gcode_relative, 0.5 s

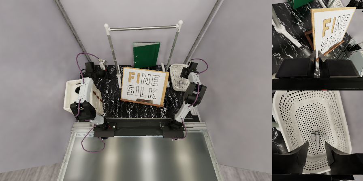R 479 -486 130, 65 -22 -73, -33 -95 0, 51. L 364 219 280, 52 -73 -45, -57 -69 45, 4. Camera -175 0 959, 51 2 -86, 0 -100 -2

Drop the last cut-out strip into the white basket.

T1 G91 G1 X-55.9 Y19.2 Z58.6 A-0.1 B-0.2 C0.1 S51.3
T2 G91 G1 X0.0 Y0.0 Z0.0 A0.0 B0.0 C0.0 S4.4
